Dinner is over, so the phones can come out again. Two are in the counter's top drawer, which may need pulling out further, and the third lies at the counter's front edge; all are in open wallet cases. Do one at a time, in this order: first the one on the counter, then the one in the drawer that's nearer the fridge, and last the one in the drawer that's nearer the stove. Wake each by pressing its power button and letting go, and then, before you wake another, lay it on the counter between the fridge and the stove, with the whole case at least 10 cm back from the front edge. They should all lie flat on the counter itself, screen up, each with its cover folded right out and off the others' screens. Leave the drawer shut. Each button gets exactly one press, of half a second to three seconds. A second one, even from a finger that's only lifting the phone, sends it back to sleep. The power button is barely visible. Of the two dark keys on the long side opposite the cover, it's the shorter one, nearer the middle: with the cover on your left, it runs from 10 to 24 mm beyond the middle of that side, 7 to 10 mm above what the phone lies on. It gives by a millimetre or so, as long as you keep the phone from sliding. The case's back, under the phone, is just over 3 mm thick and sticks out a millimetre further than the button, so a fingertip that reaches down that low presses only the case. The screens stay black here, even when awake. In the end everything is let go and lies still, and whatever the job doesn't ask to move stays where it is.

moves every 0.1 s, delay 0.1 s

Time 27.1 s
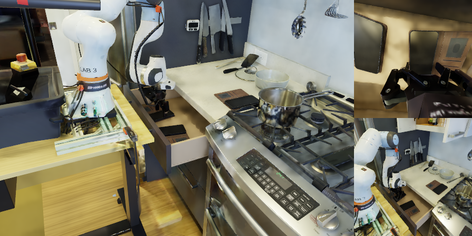C531 R475704602503600501446501584088e459537589

R500499496
R499499497
R498499497
R498499498
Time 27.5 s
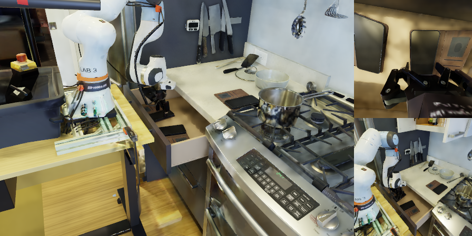C531 R476704602504600501447502585088e459537589

R498499499
hold
hold
hold
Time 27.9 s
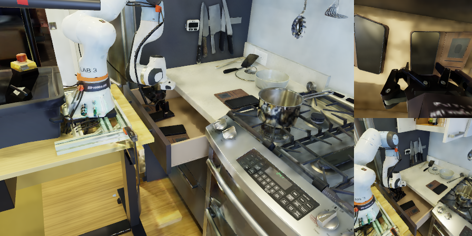C531 R476704601503600500447502585088e459537589

hold
R500498500
R500498500
R500498500
R500498500
R500498500
R500498500
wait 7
R500503500
R500506501
R499509501
R499512501
R499512501
R499512501
R500511502
